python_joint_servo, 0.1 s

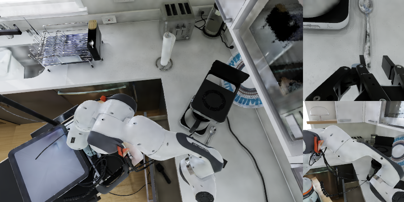R joints -49 27 -12 -104 57 123 63, 444 -508 72, 59 22 -78, 36 -93 0, 34. Camera 149 -369 1008, 24 32 -92, 79 -61 0
arm.servo_j([-0.863, 0.477, -0.206, -1.819, 0.993, 2.149, 1.096])
arm.gripper.move(0.034)

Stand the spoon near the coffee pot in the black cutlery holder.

arm.servo_j([-0.844, 0.533, -0.173, -1.812, 1.056, 2.209, 1.077])
